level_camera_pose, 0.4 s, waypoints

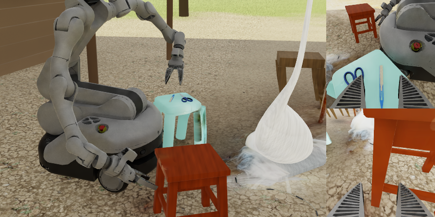R -56 882 1446, 73 59 34, 42 -1 -91, 80. L 63 635 2219, -15 69 -71, -98 0 21, 80. Camera 1060, 0 34 94, 100 0 0
R486721611573559534542499409080 L516659805485569429402500521080

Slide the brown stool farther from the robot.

R483721611572560534542500409080 L516659805485569429402500521081
